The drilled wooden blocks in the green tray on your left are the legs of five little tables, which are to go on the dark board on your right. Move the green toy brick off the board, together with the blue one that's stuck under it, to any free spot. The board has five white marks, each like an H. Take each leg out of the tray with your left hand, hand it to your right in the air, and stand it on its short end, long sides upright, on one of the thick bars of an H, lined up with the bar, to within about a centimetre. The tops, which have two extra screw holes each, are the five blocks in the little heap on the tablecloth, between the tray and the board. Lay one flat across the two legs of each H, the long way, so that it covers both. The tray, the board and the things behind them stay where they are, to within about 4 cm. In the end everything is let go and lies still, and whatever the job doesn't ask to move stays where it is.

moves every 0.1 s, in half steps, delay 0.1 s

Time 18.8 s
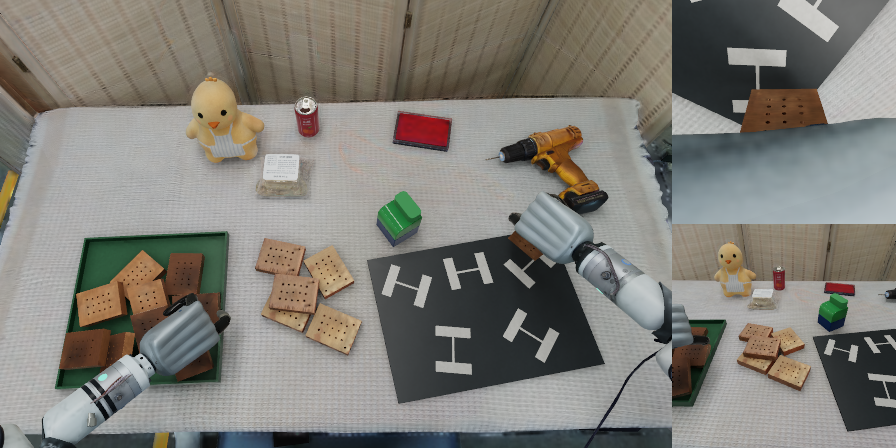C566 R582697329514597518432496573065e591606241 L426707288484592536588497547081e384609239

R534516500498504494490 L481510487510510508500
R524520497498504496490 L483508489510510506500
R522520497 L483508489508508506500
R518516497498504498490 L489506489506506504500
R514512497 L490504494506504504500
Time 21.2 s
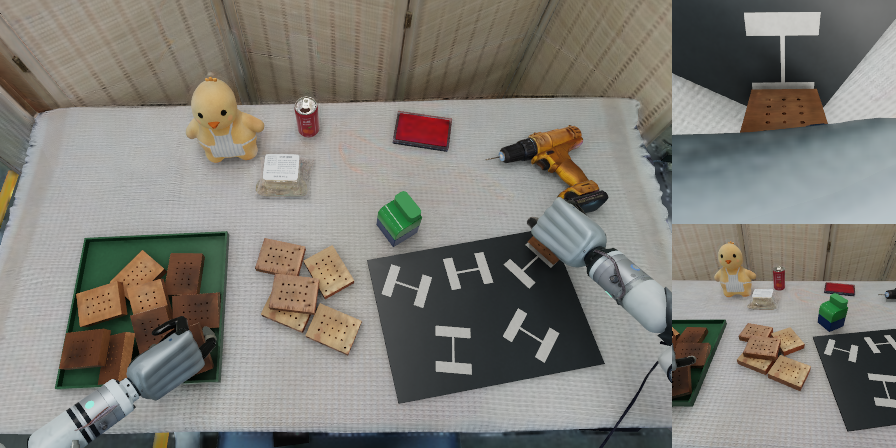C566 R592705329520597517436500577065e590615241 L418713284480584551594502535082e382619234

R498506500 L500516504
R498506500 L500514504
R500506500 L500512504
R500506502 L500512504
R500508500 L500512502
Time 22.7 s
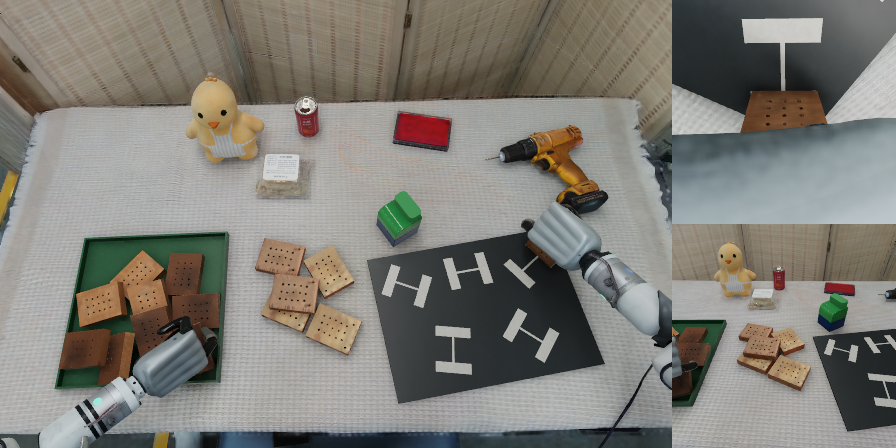C566 R592708329520597516436500577090e589618241 L418719285480584551594501535064e384625233

L500500500500500500460
hold
R498490498 L500488498
R498478500 L502478494
R496458502500504504500 L510462497498498498490
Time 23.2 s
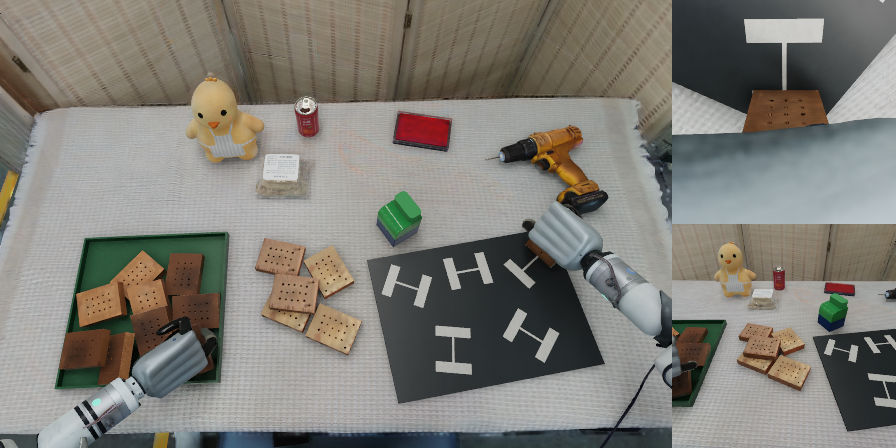C566 R592707329520597516436500577091e590616241 L418717285480584551594501535064e383623234

R490446503500506506500 L516452497498496498490
R472454499495512512500 L536456510492490496490
R458466494493518518500 L549470519486482491490
R446476489489520523500 L561476525487478489490
R444478489489522525500 L561482525485478489490
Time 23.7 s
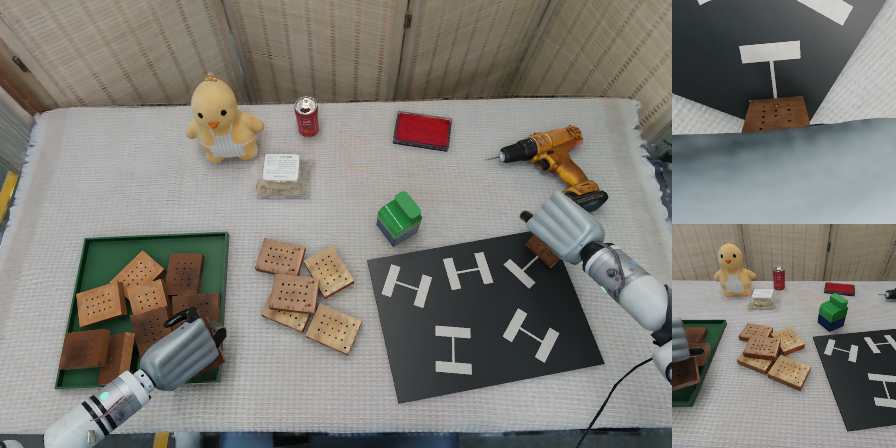C566 R585698327511599510444498583091e592604240 L426709286479588543590500543064e384613238

R442478491489522525500 L565482525483478487490
R440480489489524527500 L565482527483478489490
R442480489489524525500 L567482525483476489490
R440482489489524527500 L567482525483476489490
R440482489489524527500 L569484524483478487490
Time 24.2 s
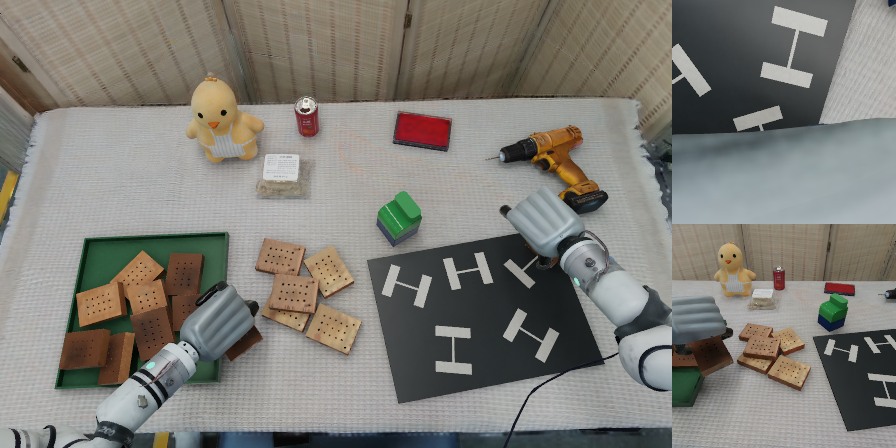C566 R571694324491600500461497592091e592597240 L442704293480595525579500561064e390609245

R440480489489524525500 L569484524483478487490
R443482487489522525500 L569484524483478489490
R443482487489522525500 L569482524483478489490
R445484487489524525500 L569482524485478487490
R442482489489522523500 L567484525485478489490
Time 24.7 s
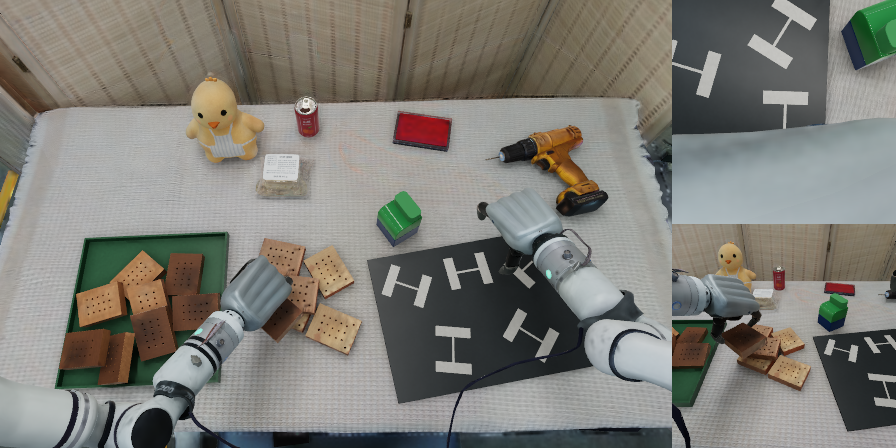C566 R556690320468594494481500598091e586589244 L458701299487599507565503576064e404604253

R444482489489522523500 L567484525483476489490
R444482489489522523500 L569482524483478489490
R445484487489524525500 L569484524483478487490
R445482487489524525500 L569484524483478487490
R445482487489522523500 L567484523483478489490
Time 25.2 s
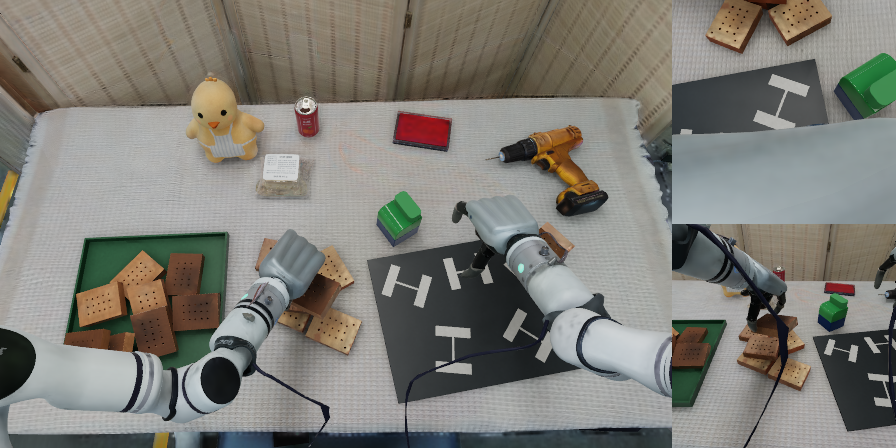C566 R541686317447584493500509600091e579584247 L474697305497599490549510587064e420598258

R444482489489522523500 L569484524485478489490
R443484487489522523500 L569484524485476489490
R443484487489522523500 L569484522483478489490
R440486489489520523500 L567484519483478487490
R444492491491516520500 L559486517485480487490
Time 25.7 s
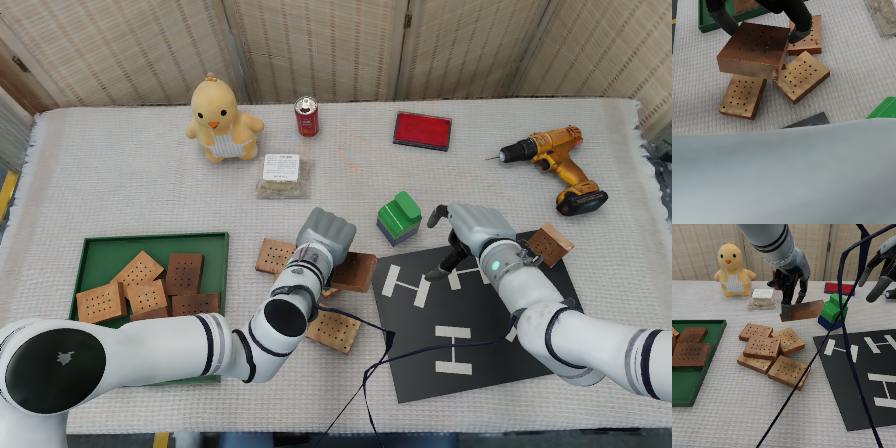C566 R527682314429571497517521596091e573580250 L489693312508597476532520593064e436594259

R460498494495510512500 L543490512490486492490
R468506496498504506500 L528494507494490494490
R472512499 L518498503494494498490
R470512500498502502500 L516498503496496498490
R476508503 L516496503498496496490
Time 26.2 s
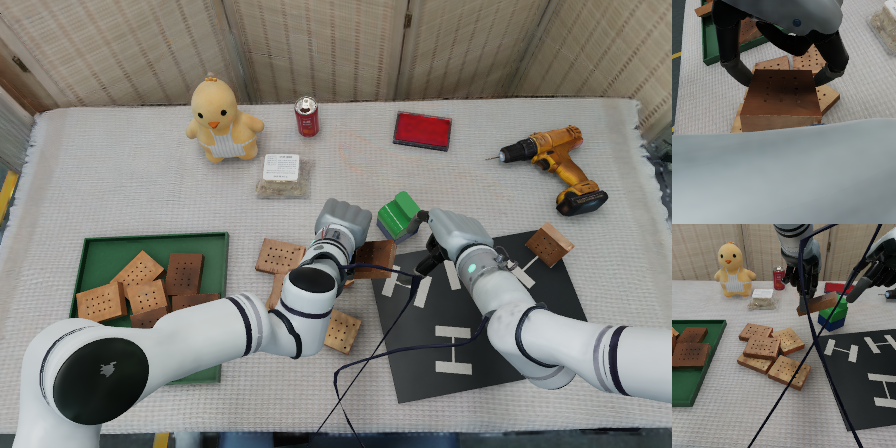C566 R518683312424565499521526594091e568581253 L497691315516594471524525594064e444594258

R482506503 L512498501
R490504501 L508498500
R490504501 L504498500
R490506503
R486506503
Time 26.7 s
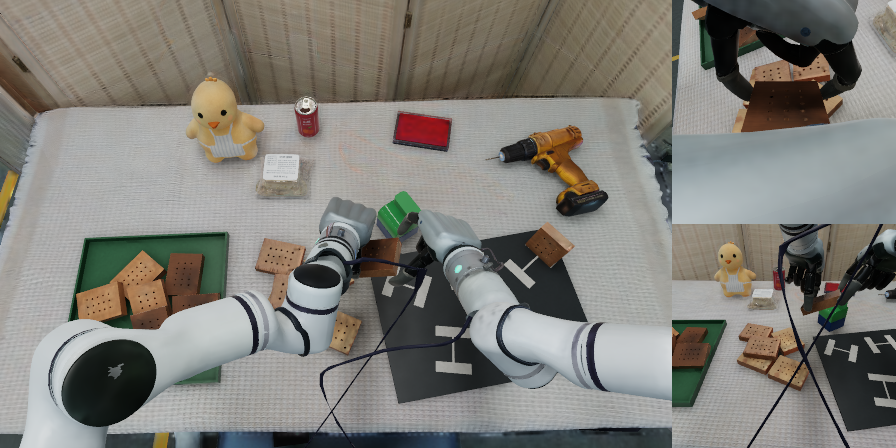C566 R515685312424565499521526594091e565583255 L499691315517594470523526594064e445595257

R486506503
R488504501
R494502502
R496498502
R498498502
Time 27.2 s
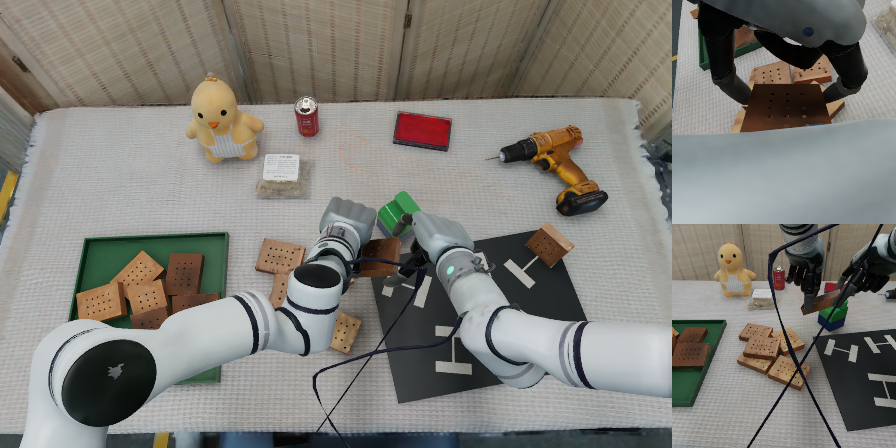C566 R513686312424565499521526594091e564584256 L499691315517594470523525594064e445595257

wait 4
R500500502500500502460
R500500500500500502460
R500500500500500500460
R500500500500500500460
R500500500500500500460
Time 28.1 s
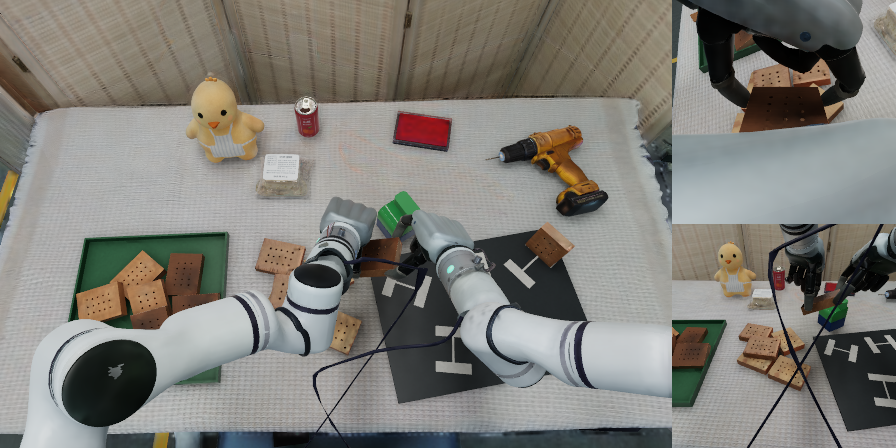C566 R513686313424564500521526594065e564584256 L499691315517594470523525594064e445595257

R500500498500500500460
hold
hold
hold
hold
L500500500498498500528
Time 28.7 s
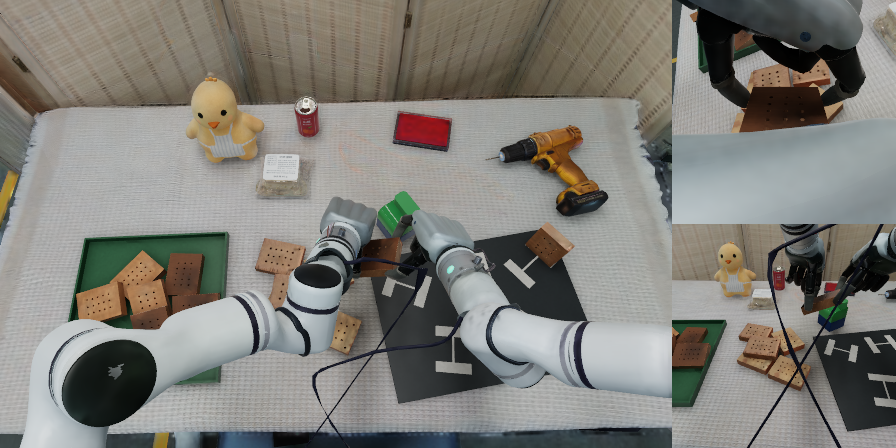C566 R513686313424565500522526594065e564584256 L499691315517594470523525594064e445595257

L500498500498498500528
R502500500 L494484506500498500523
R506500504502498498490 L490472509500502500506
R522504505505492490490 L473466513502500500500
R536506506509488484490 L464472508504496498500
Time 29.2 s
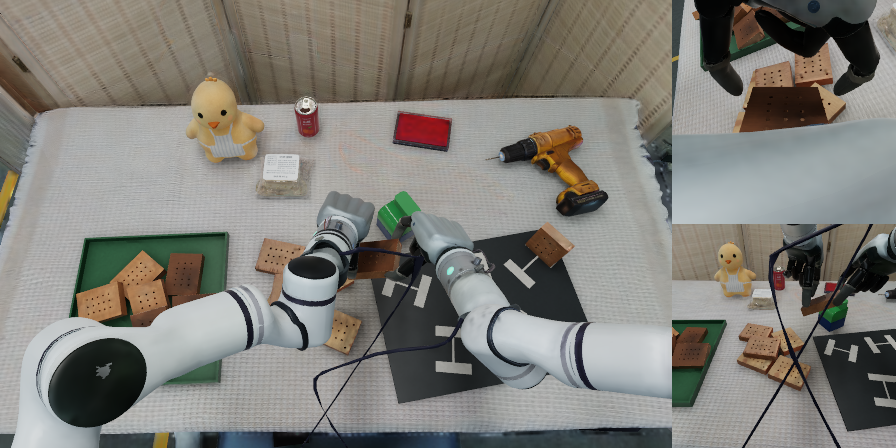C566 R513686312425566498520525595065e565584255 L497687316517594470523525594081e443593257

R550508509511484481490 L450494497508496500500
R554510507511480479490 L438512491510496503500
R556510507511480477490 L433524485512496505500
R556510507511480477490 L433522487514496503500
R556508507511480477490 L433522485514496503500
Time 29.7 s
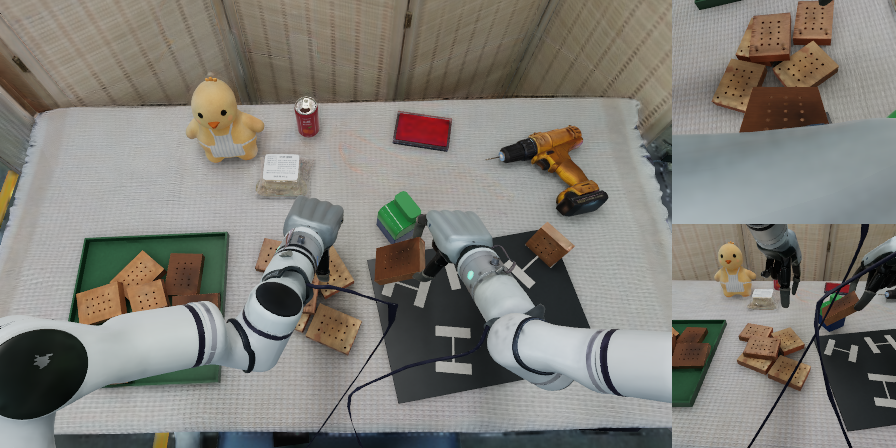C566 R525688314438578493507514599065e569585254 L485687314520596479518518597082e433590258

R558510507511480477490 L431522486514494503500
R556508509511480477490 L435524485512494503500
R556510509511480477490 L433524485512494503500
R556508509511480477490 L435526483512494503500
R558510507511480477490 L433528483512494505500
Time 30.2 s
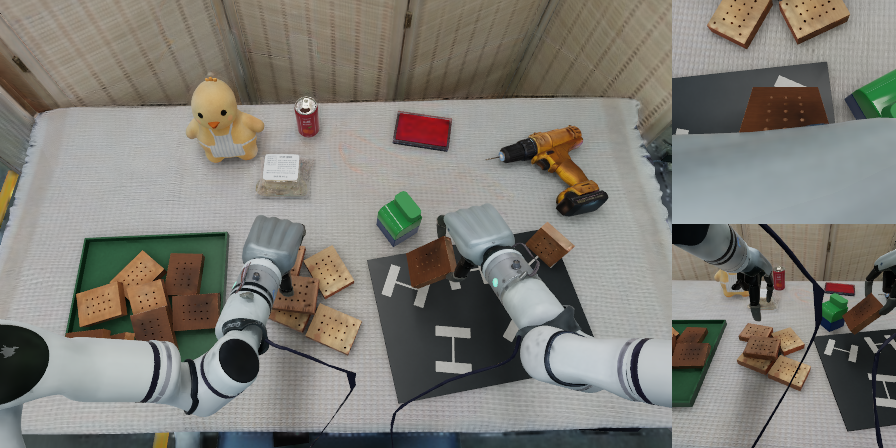C566 R538691315457590492490505599065e575587251 L469693311521597491513506599082e422597258

R558508507513480477490 L435528483512494503500
R558510507513480475490 L435526483512494503500
R556508507511480475490 L433526481512494503500
R556508509511480477490 L435526481512494503500
R556510507511480477490 L433528481512492503500
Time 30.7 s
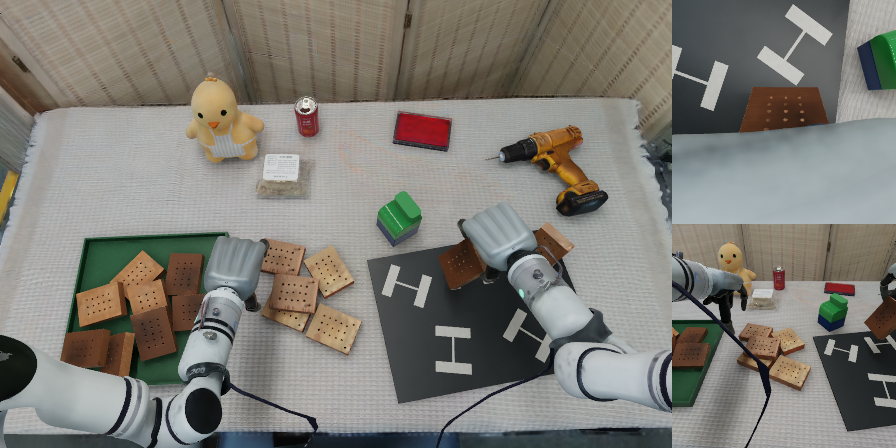C566 R551693316479598495471498596065e580590249 L454698307521598504508494600082e413607257

R558512507511480477490 L435528483512492503500
R554512505511480477490 L433528481512492503500
R556510505511480477490 L433526483512494503500
R554510505511478477490 L433526483512494503500
R554510507511478477490 L433526483512492503500
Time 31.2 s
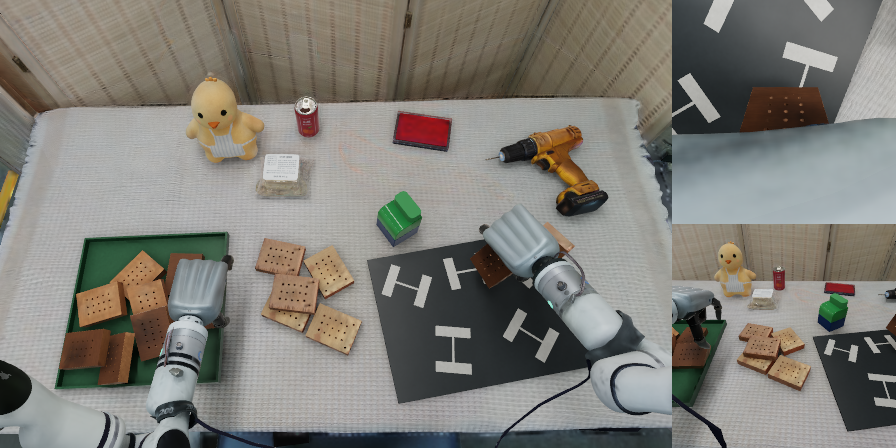C566 R564696318499600503454497589065e585593246 L438704302521596516502483599082e405618252

R552512505511480477490 L435526481512492503500
R548510504511482479490 L441524483512494503500
R534508504507488486490 L458518490508496504500
R524510503505492490490 L466514492506496504500
R518510503505492490490 L468512492506496502500
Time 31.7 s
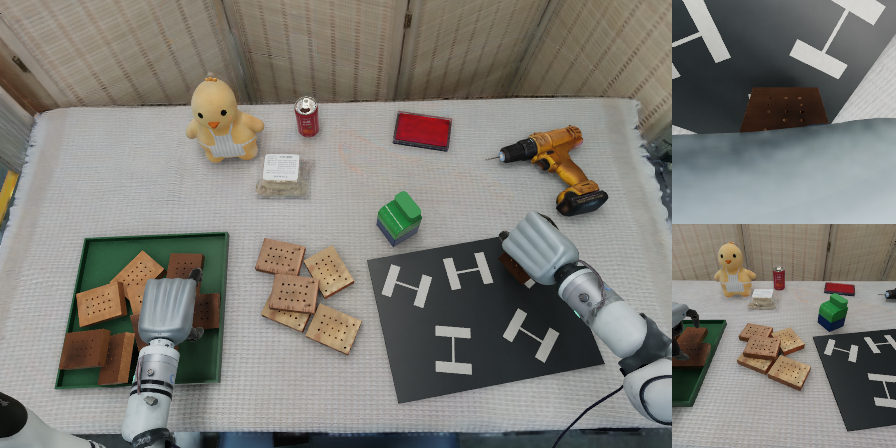C566 R575698319515598512441499581065e588598244 L426709299520594526497474596082e399627246

R518512501504492492490 L466514490504496502500
R516508501504494494490 L474512493
R512506501502496494490 L478508495504498502500
R506504502 L484506497
R506506502 L486508495
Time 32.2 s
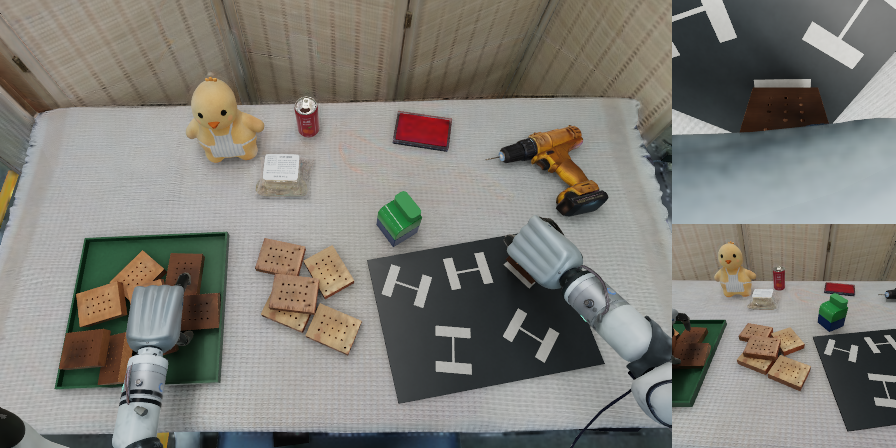C566 R579700319520597515437501577065e589601243 L420711298519593530495470595082e397631243

R504510502502498500490 L484506497502498502500
R504512500 L480508495
R504512500502498498490 L482508495502498502500
R504506500 L486506497
L492504498
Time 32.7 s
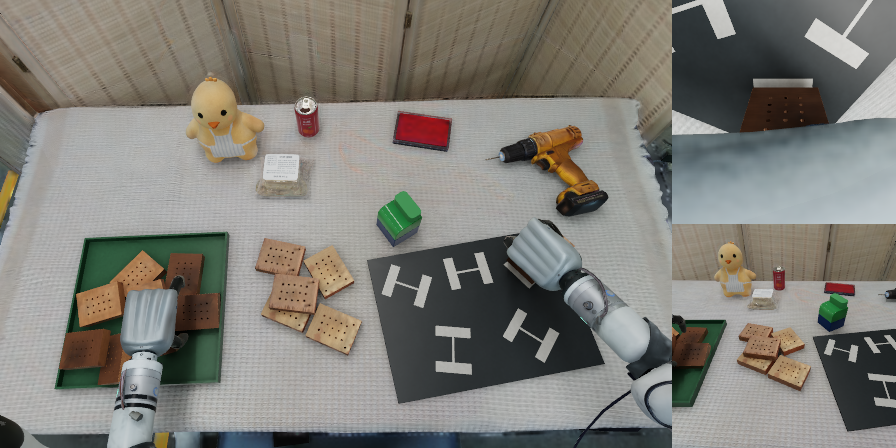C566 R579702319520596516435501576065e589603243 L417712297519593532495468595082e396632241

L494502500
L494502500
L494502500
L494502500
L496502500
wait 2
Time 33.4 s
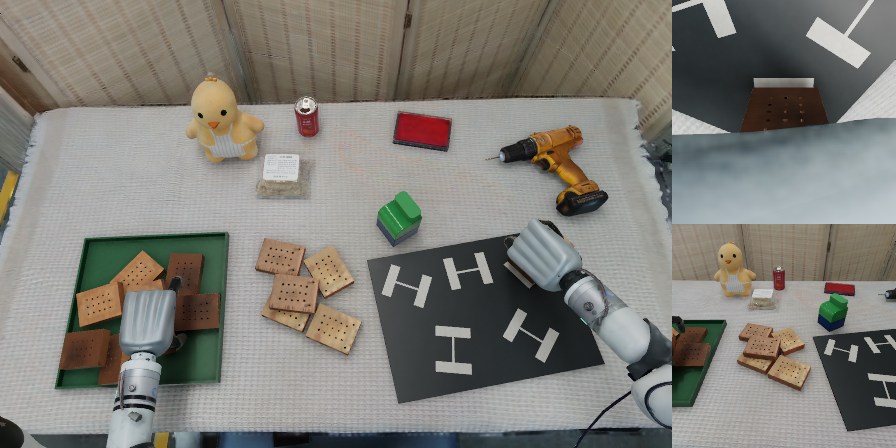C566 R580703319521596517435501576065e589604243 L417712297518593532494468595082e396633241

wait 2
R500506500 L500508502
R500510498 L500518502
R500514498 L500524502498498498500
R500514500 L500524504
R498512500 L500522504
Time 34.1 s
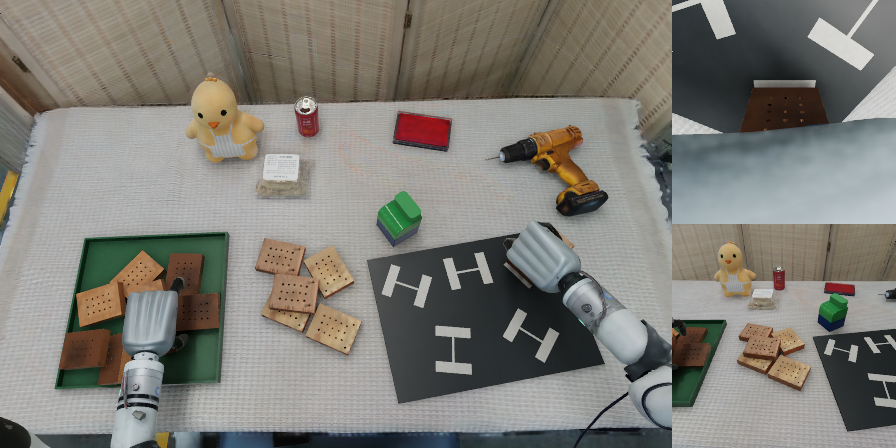C566 R580705319521596517435501576065e589606243 L416716297518593532494469595082e397635240

R498510498 L500518502
R498508498 L502516502
R500506500 L502514502
R498506500 L502514502
R500506500 L500512502
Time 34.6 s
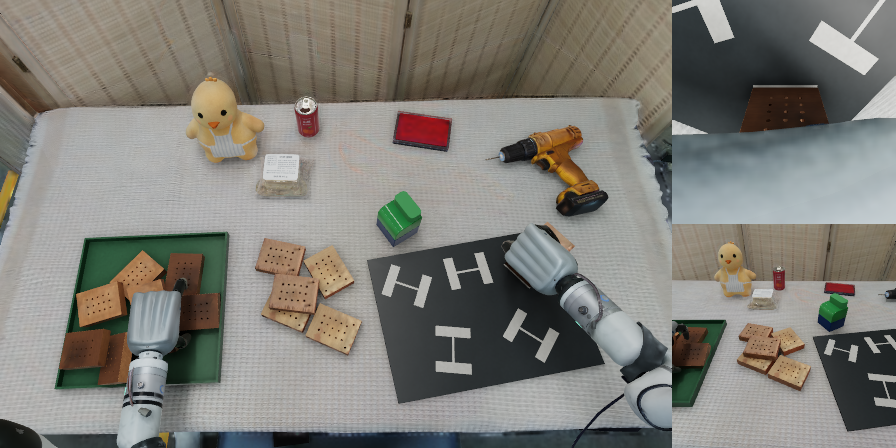C566 R580707319521596517435501576065e589608243 L416720298518593532493469595082e398638239

R498506500 L500508502
L502504500
hold
hold
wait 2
R500500500498500500536 L500500500500500500460
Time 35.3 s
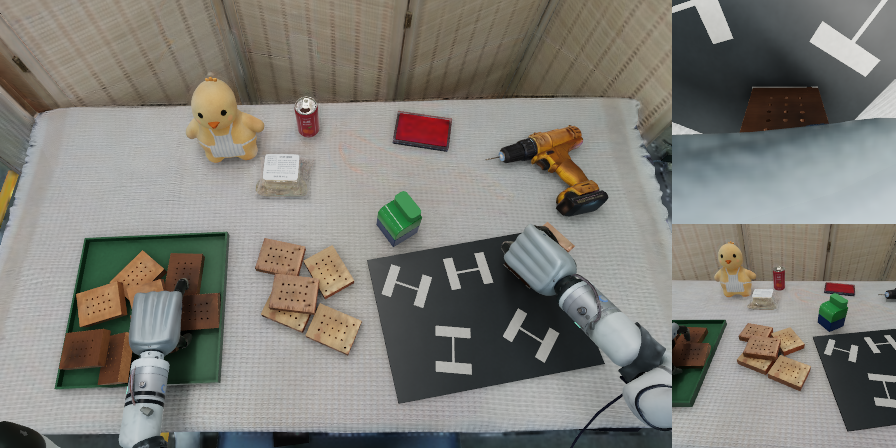C566 R580708319521596517435501576065e589609244 L416721299518593532493469595082e399639239

R500500500498500500536 L500500500500500500460
R500500500500500500528 L500500500500500500460
R502500498500500500506 L500500500500500500460
L500500500500500500460
L500500500500500500460
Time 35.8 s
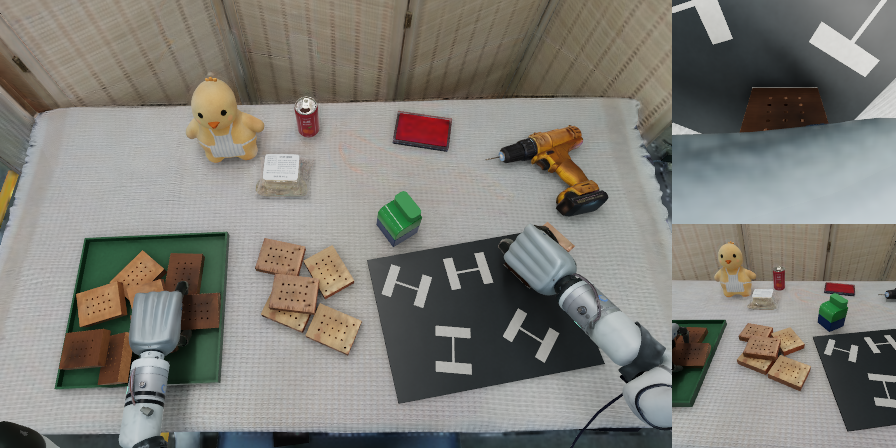C566 R580708319521596517435501576091e589608244 L416721298518593532493469595064e399638239

hold
R500488500 L500488498
R500476500 L500478496
R494458502500502504500 L506460496500500498490
R488450501498504506500 L512448497500502496490
R468454502495508516500 L528452503499502488490
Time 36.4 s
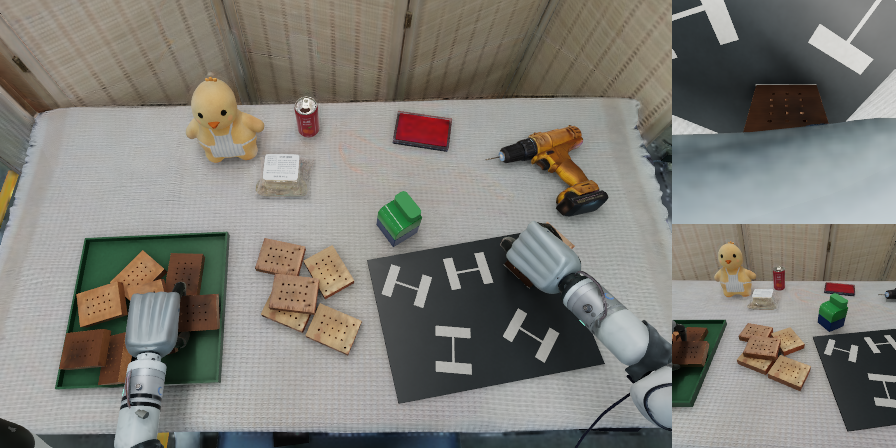C566 R579702318519597515436501577091e589603243 L417717297519593530493470595064e397635240

R450466501493512526500 L536464510497502484490
R438476499488514529500 L545474514495502480490
R436478499488516531500 L547478516495504480490
R434478501488516533500 L549480517495504480490
R434480499488516533500 L547480514495504482490
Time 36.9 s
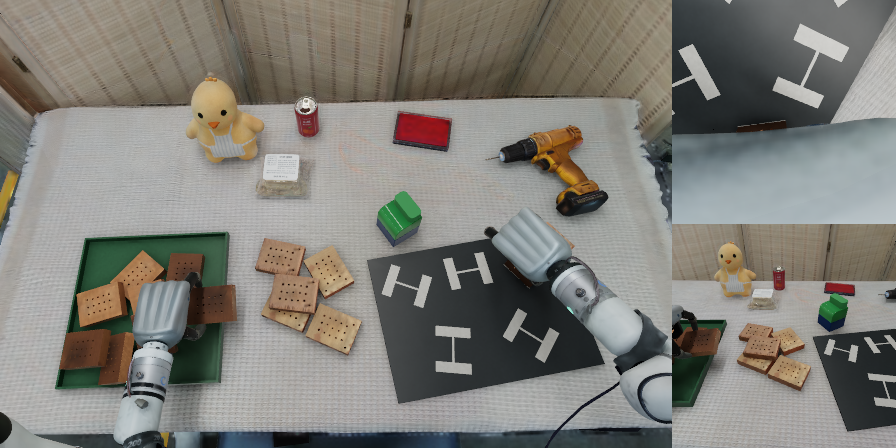C566 R566695317497600505446494584091e588595244 L428709299535590526491475596064e396628243

R434478499488514531500 L549480515495504482490
R432478499488514531500 L549478515495504484490
R434478499488516531500 L549478515495504484490
R434480499488516533500 L549478515495504484490
R434480499488516533500 L549480515495502486490
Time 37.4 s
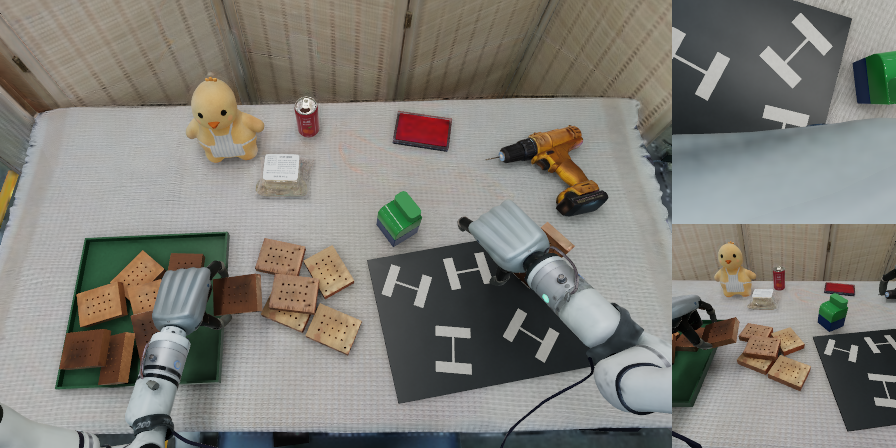C566 R549691316468595497461490592091e586592245 L440705302549584521491482598064e396623246

R434480499488516531500 L551480517495504486490
R430480496488514533500 L551480515495504488490
R430482494488514533500 L547478514495504490490
R432484495488514533500 L551478515493504488490
R430482496488516533500 L551478515495504488490
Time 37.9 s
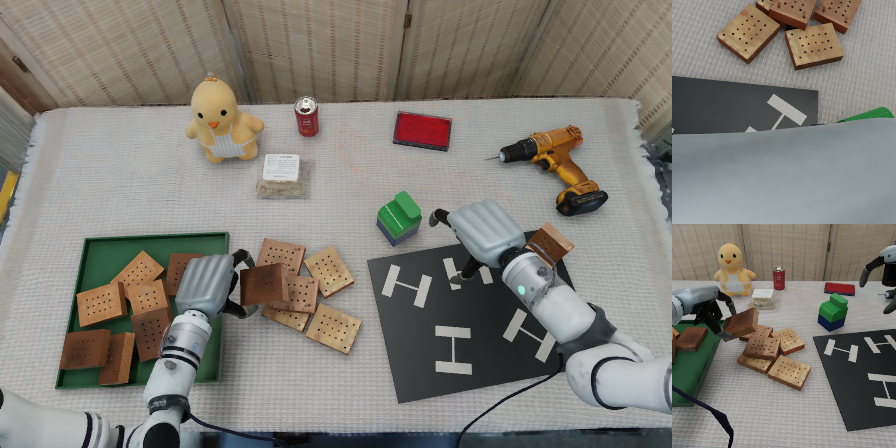C566 R533686315442581494477491597091e584592246 L453700305559579514492488599064e399619249

R432480497488516533500 L551480515495504490490
R428480496486516533500 L549480515494504492490
R430482496488514531500 L549478517494504492490
R428482496490514532500 L549478517494502494490
R430488494493510522500 L549478515494502494490
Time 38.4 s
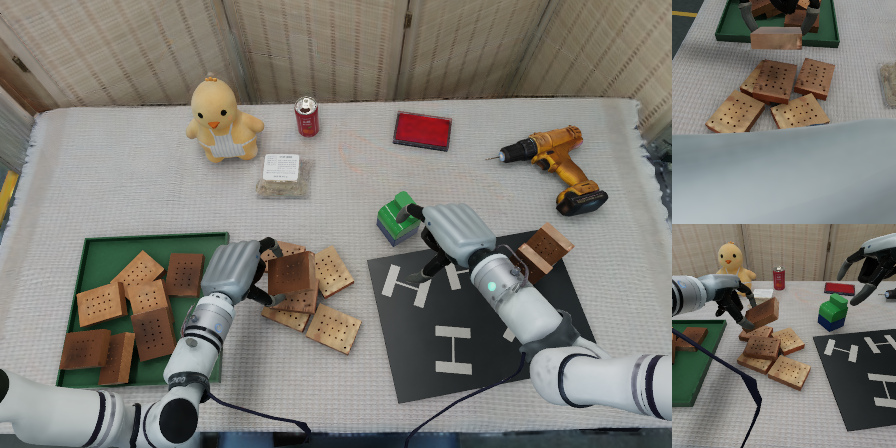C566 R517682314421561496492497600091e581595249 L465696309566574508494495600064e404614252

R428492496495506514500 L551478515494504494490
R428498496498502508500 L549480515494504496490
R436504497 L543480514496502498490
R454504498 L530486510498502498490
R464508500 L518492505
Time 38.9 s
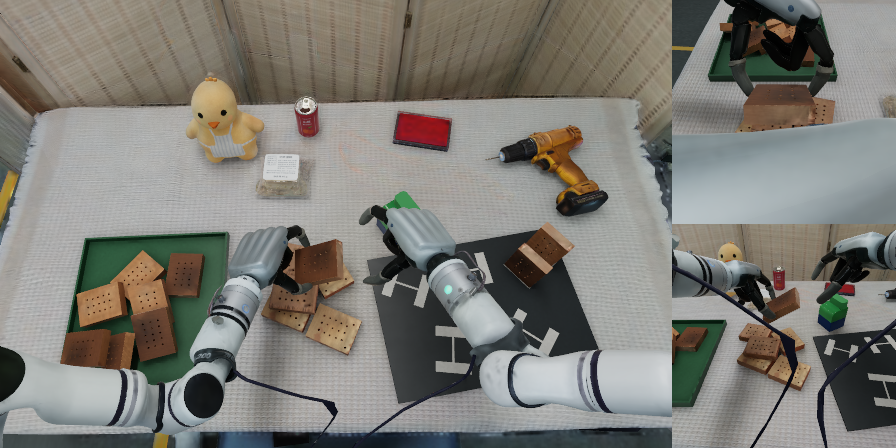C566 R501681313416554497496500600091e573598255 L477691312569572503496500600064e410611256

R472512501 L512496503498502500490
R470512498 L512494503
R476510501 L508494504
R480508501 L506494504500500498490
R488504499 L504496504
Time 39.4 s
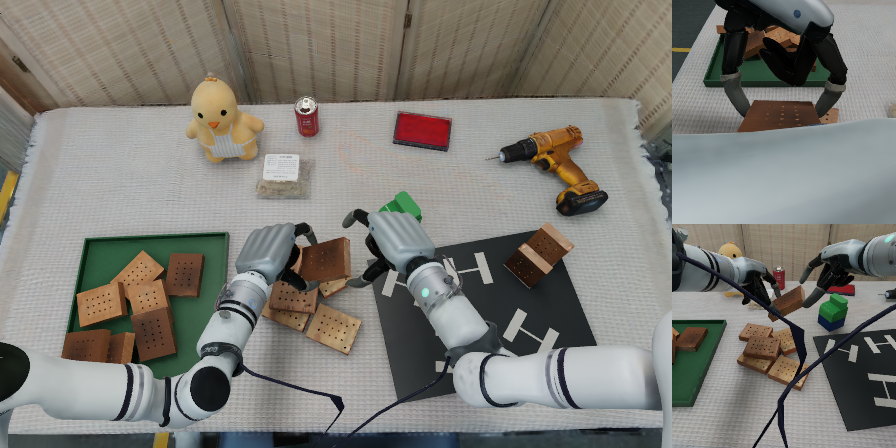C566 R495684313416554497496500600091e568602257 L479691312570572501497501600064e411609256

R490504501 L502498502
R488504501
R486506499
R486506501
R490504501
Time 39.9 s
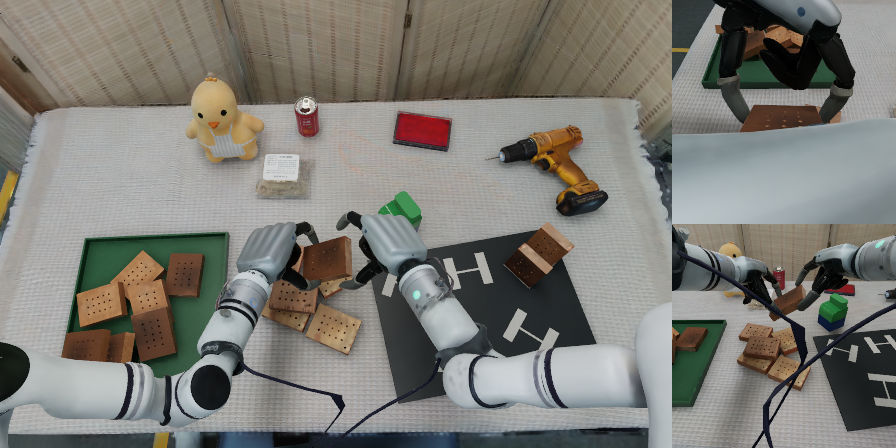C566 R492685313416554497496500600091e566604258 L480690312570571501497501600064e411609256

R492502502
R496500502
hold
hold
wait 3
R500498500500500500460
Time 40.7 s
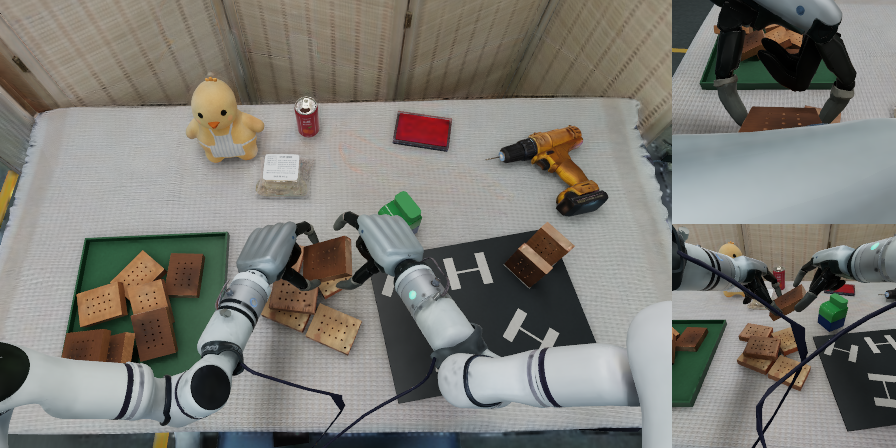C566 R491686313416554497496500600091e565604259 L480690312570571501497501600064e411609256

R500498500500500500460
R500500500500500500460
R500500500500500500460
R500500500500500500460
R500500500500500500460
